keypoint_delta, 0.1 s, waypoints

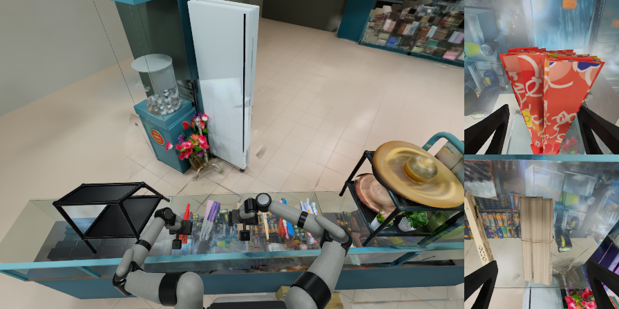R 40 1010 481, -1 100 9, -100 0 -4, 88. L -276 1153 502, 2 99 13, -100 1 3, 68. Camera 1166, -1 73 68, 100 1 0

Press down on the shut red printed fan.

R499500500506500501497501500 L499500500513500500481502502
